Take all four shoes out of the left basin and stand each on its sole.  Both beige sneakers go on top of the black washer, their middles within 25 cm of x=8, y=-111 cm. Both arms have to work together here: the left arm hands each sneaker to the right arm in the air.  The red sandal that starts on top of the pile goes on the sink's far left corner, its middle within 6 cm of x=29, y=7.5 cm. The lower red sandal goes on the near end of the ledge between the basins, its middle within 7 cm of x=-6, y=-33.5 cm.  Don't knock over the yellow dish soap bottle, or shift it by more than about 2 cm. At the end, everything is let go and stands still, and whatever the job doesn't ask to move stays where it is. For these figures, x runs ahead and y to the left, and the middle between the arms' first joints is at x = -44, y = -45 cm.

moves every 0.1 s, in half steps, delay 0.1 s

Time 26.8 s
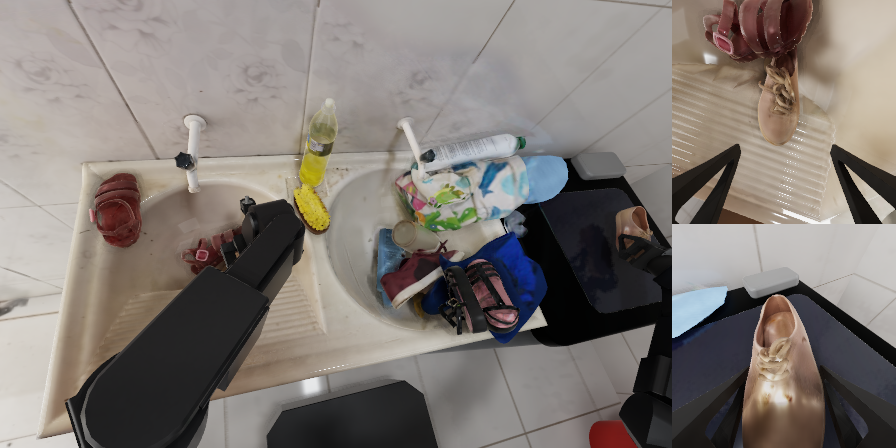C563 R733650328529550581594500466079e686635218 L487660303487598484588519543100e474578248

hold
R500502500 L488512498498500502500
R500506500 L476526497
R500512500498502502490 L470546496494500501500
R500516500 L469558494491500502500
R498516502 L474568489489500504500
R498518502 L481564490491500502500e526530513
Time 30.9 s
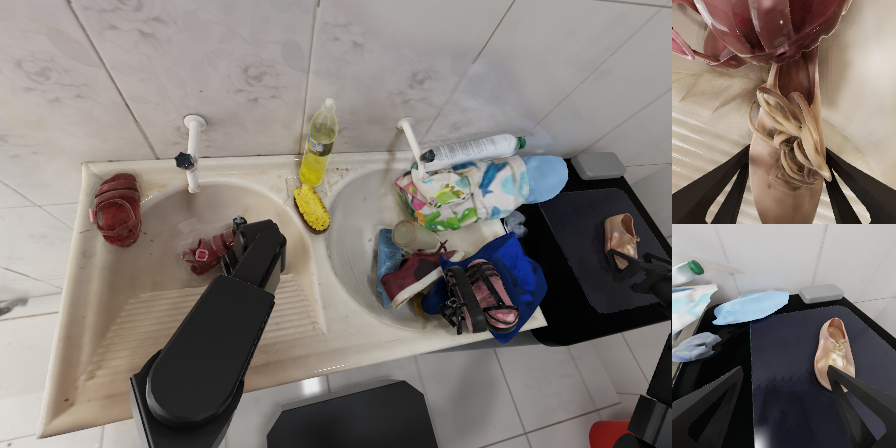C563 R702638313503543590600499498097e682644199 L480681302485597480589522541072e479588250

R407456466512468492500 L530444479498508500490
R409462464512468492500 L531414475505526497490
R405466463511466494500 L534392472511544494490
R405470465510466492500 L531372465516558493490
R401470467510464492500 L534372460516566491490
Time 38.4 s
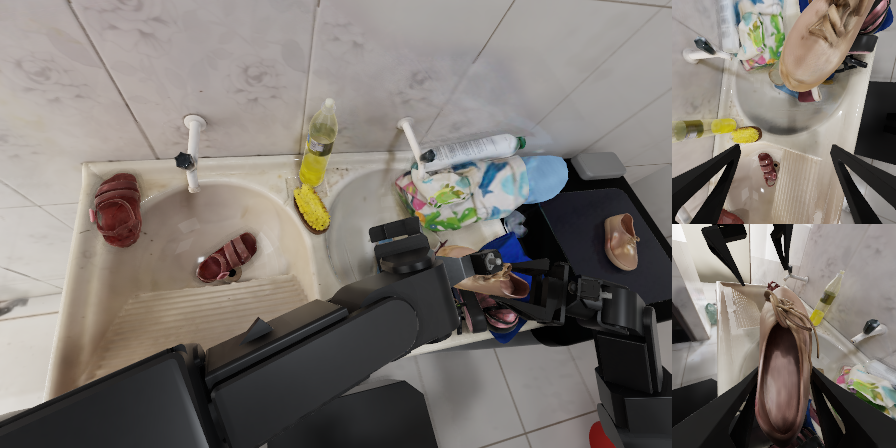C563 R598618289412530537532480592055e682638219 L539610289525585546543533416100e460552232

R626504512490546498490 L386570511499436496500
R624502512490546498490 L386572513499436496500
R622498513492544498490 L384584510494436497500
R622500513492544498490 L389584513496436497500
R621504515490546498490 L394584520498434498500e491568496
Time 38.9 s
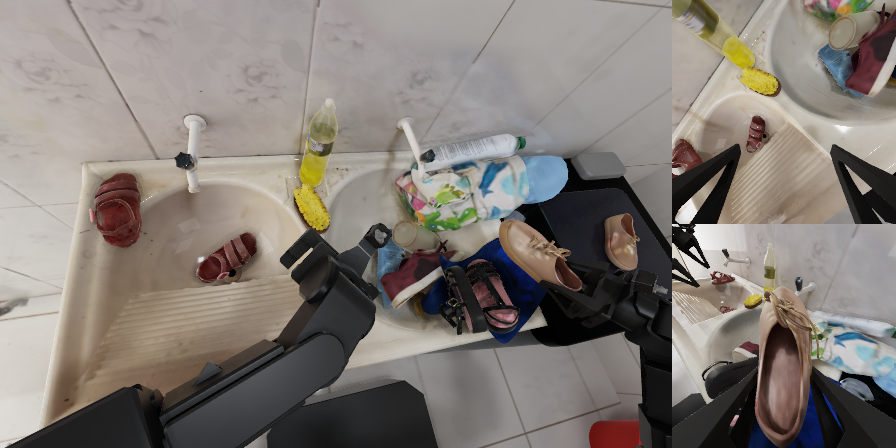C563 R627620295432534565566489574055e690637202 L515624294502584554581531449100e453564227

R623506518490548500490e499506455 L390588524496432497500e496572501
R622510522488550500490e490510468 L397592529497430493500
R621516525487552502490 L405584541501430496500
R617532527487552504490 L424594546501434494500
R617540527485554505490 L432602548501434494500
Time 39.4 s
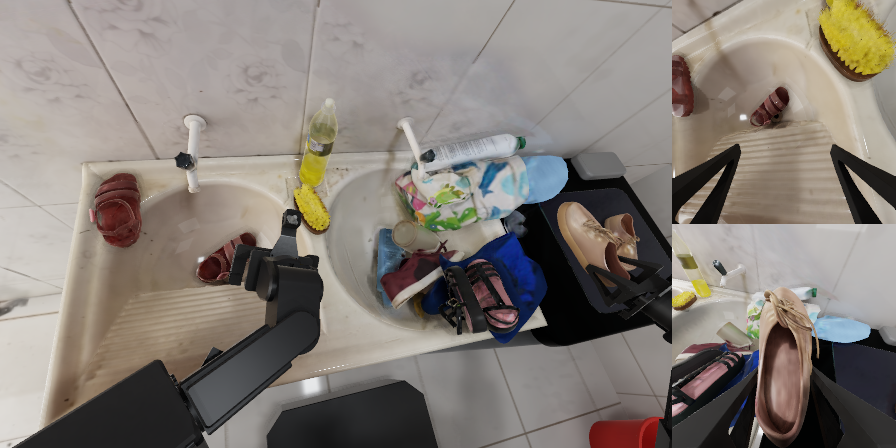C563 R662621302471542586594494534055e689638194 L490646303472584547596526510100e457582231

R610552531484554507490 L429608550499430496500
R603556538487554506490 L433610552499430496500
R587568547486556508490 L440602549499436496500
R567584552486554508490 L441596540498440498500
R538592546488540508490 L446570524498452500500
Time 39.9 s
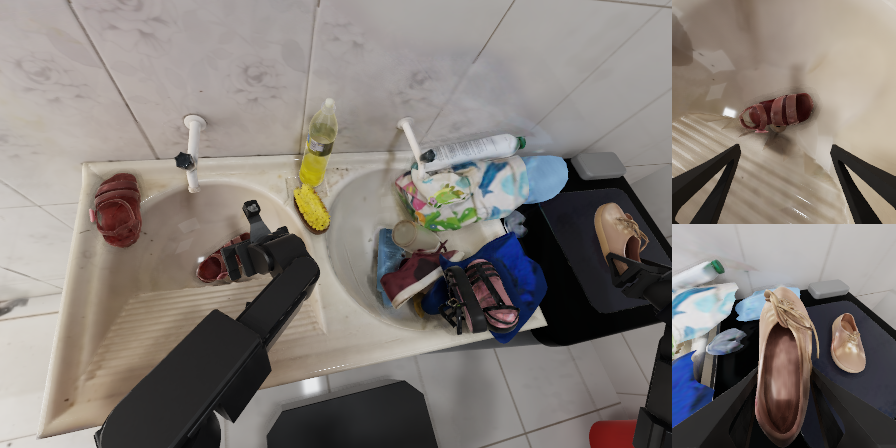C563 R691636311518552584598498480055e683643198 L477670316455585529578522559100e471600241

R527588538488530508490 L459552512498464498500
R510566522493516505490 L471526503498480500500
R493548515 L485514495496492499500
R485528505 L491506494
R487512504 L495504495
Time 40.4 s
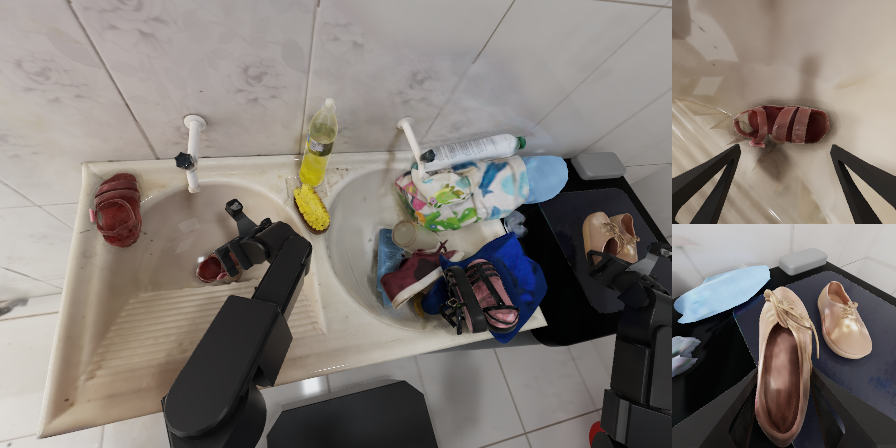C563 R697650315529556578594500465055e677647204 L472676319452585521568521570100e480605246

R487506502 L495504495
R487506504 L495504495
R487506504 L495504495
R487506504 L495504495
R489504502 L496504497
R494502501 L498502498
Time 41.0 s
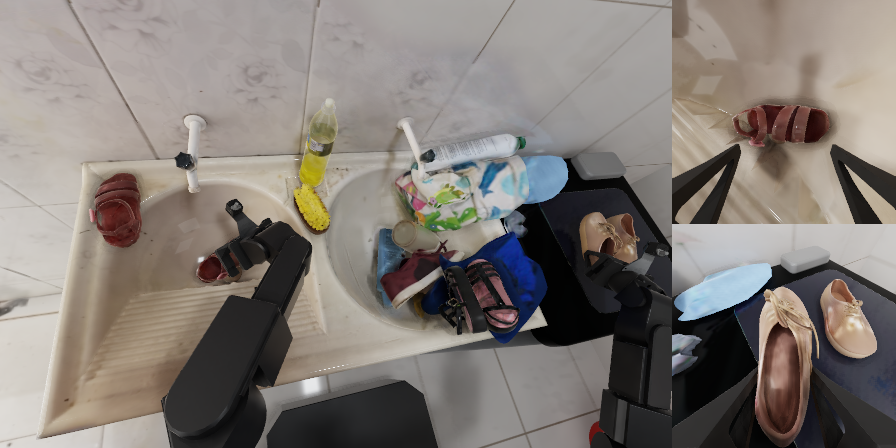C563 R696651315528556578594500466055e677648204 L473676318452585521568521570100e480605246

R496500501 L498502498
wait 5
R500504500 L487516495502502498500
R500508500 L475530491503504496500
R500512500 L467544483499502496500
R500518500 L463540489
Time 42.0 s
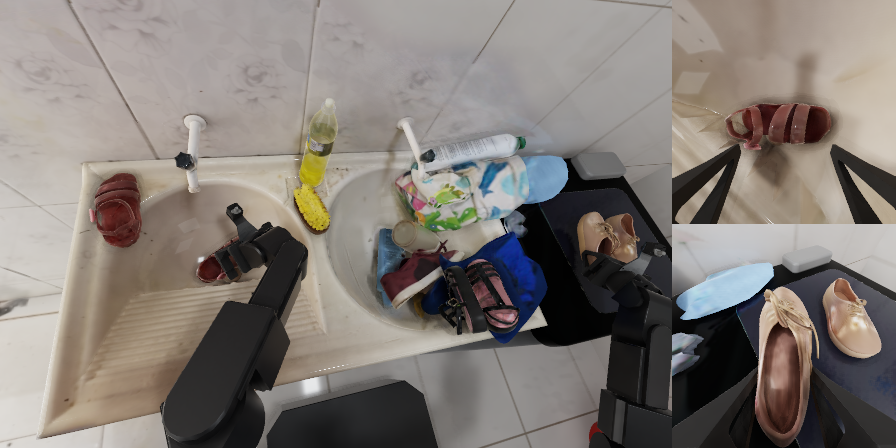C563 R695651316528556578594500466055e676648204 L472681318454586523571520567100e479608244

R500522498 L474528499
R500526498 L483520503
R503526496 L495518507
R503526496 L502520511
R503522496 L500524510
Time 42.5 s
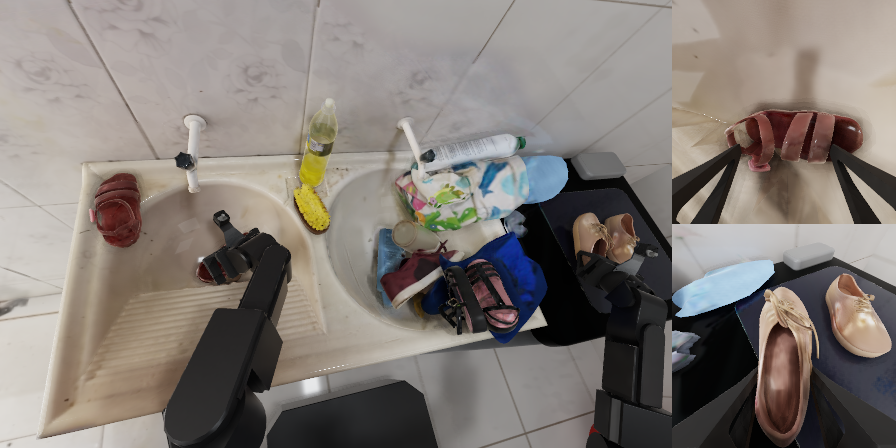C563 R695654316528555579594501466055e675649204 L465687317454586522571520568099e480610243

R501520496 L499522504
R501516496 L501510504
R503512496 L505504505
R503508494 L505502505
R503506494 L505502505
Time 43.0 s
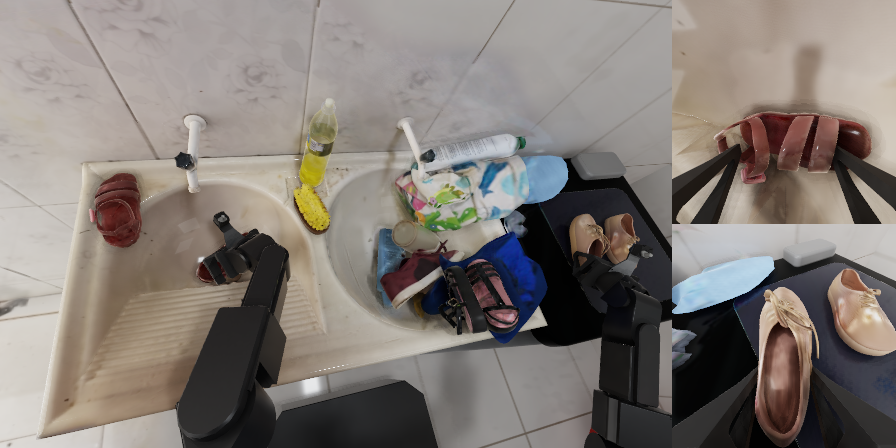C563 R695656317528556578594501466055e674649204 L465689318454586521570520568099e482611244

R503506494496500497540 L505502505
R503506494496500497540 L505502505
R503506496498500500540 L505502505
R503504496498500500520 L503502505
R503506494498500500505 L505502505
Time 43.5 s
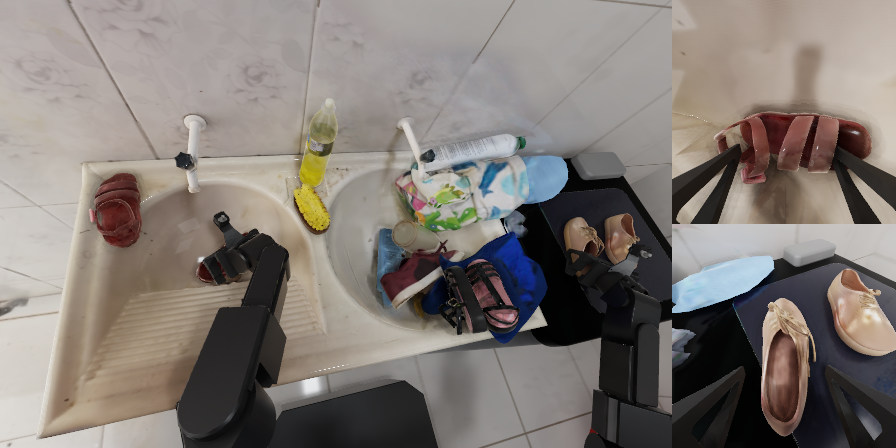C563 R695656317528556578594500466095e674649204 L465689318454586521570520568099e482611244

R503504496 L503502505
L505502505
L505502505
L505502505
L505502505
L505502505
L503502505
L505502505
L503502505
L505502505
L505502505
L505502505
L505502505
L503502505
L505502505
L505502505
R497488493 L505502505502502500460
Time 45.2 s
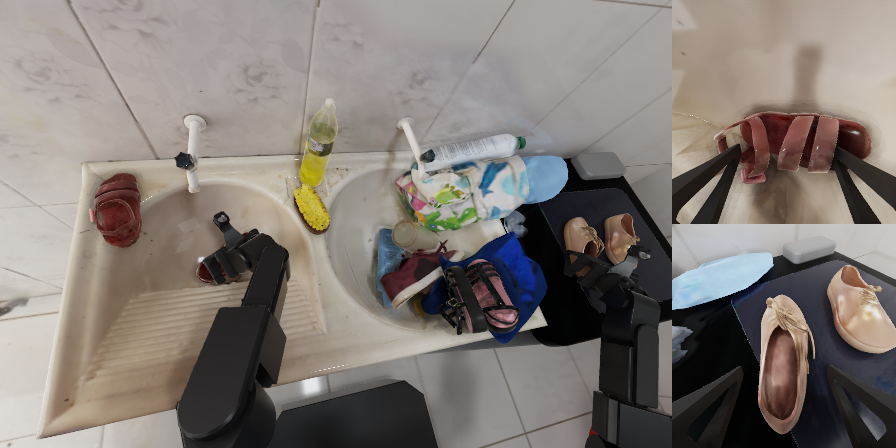C563 R695657316528556578594500466097e675649203 L465689318454586521570520568099e482611244

R495476485 L505502505502502500460
R487452471 L504504501500500500460
R485426460 L504502501500500500460
R483402462509500498500 L502502500500500500460
R482392466509500496500 L504502501500502500460
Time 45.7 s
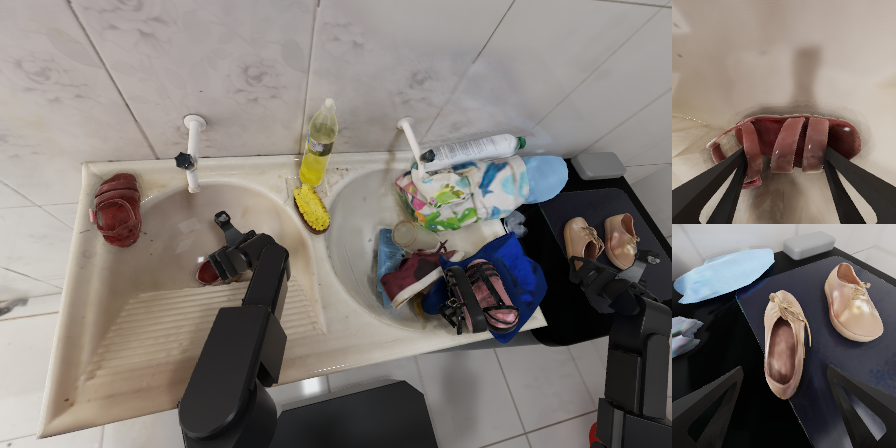C563 R692652310527560575594500466097e675649200 L465690318454586523571520568078e483611244

R488404479509498496500
R494422487507498495500
R501454494505500495500
R502468500507500495500
R502478500 L504490503
